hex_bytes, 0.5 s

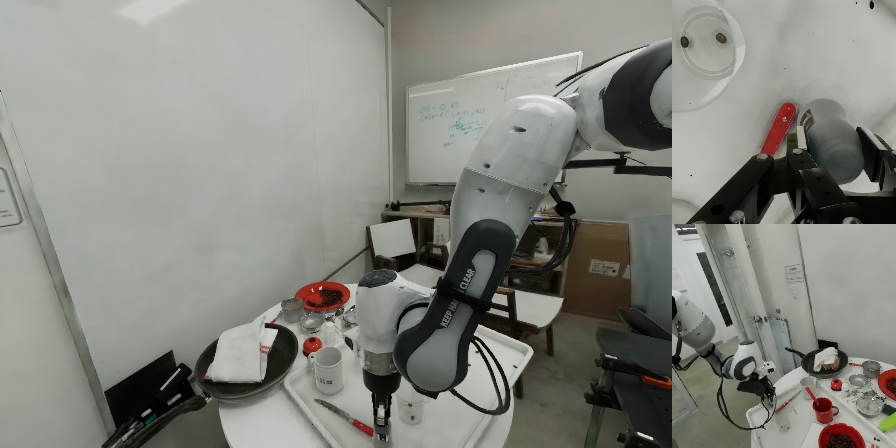R 66 559 443, 0 100 0, -20 0 -98, 36. Camera 649, -1 25 97, 100 6 0

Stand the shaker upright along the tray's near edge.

A225A953D8017F284BFF7
